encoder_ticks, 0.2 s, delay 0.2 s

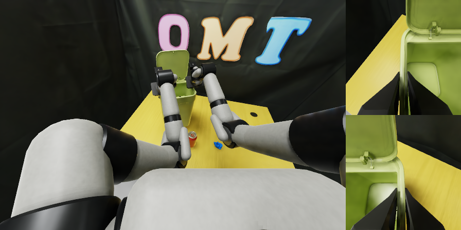R joints -27 -11 -6 -90 2 72 -1, 705 -57 318, 70 16 -70, 23 -97 0, 13. L joints -2 -34 -6 -116 -37 81 1, 629 132 318, 69 18 -70, 24 -97 -1, 13. Torso joints 706. Base. Camera 64 58 692, 70 0 -72, 0 -100 1
1746,1928,1975,1025,2066,2865,2038,13,2026,1664,1977,725,1624,2965,2065,13,706,0,0,2048

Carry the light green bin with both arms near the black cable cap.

1747,1924,1976,1024,2059,2865,2035,0,2026,1664,1977,723,1624,2965,2067,0,706,4,-4,2040
